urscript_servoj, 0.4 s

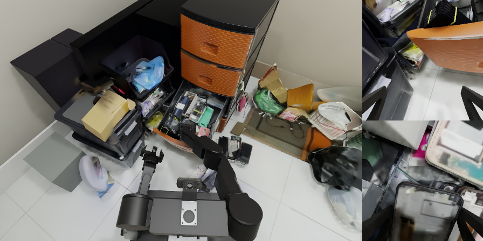R joints -61 -11 84 -27 -83 -42 27, 656 4 252, 61 -8 -79, -8 -100 3, 81. L joints -4 -12 -4 104 -6 -3 -31, 446 231 302, 93 0 -36, -12 -94 -31, 99. Camera -103 17 1449, 57 3 -82, 4 -100 -1
servoj([-1.0704, -0.1860, 1.4721, -0.4734, -1.4454, -0.7322, 0.4662]) # right
rq_move(48) # right
servoj([-0.0720, -0.2080, -0.0676, 1.8182, -0.1029, -0.0541, -0.5396]) # left
rq_move(2) # left

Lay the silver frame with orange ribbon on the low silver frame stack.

servoj([-1.0839, -0.1432, 1.4760, -0.5558, -1.4431, -0.7712, 0.4886]) # right
rq_move(103) # right
